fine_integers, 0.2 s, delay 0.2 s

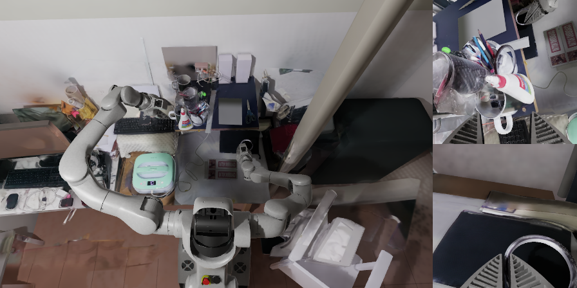R 641 -162 119, 81 7 -59, 17 -98 12, 6. L 593 261 567, 41 -34 -85, -87 12 -47, 58. Camera -183 -16 1597, 49 1 -87, 3 -100 0
64088,-16203,11879,27529,3253,14148,572,59286,26075,56725,-18309,22705,-8244,5775

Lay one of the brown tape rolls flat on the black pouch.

66963,-17275,7682,28174,1449,13581,103,59303,26074,56733,-18315,22678,-8259,5980
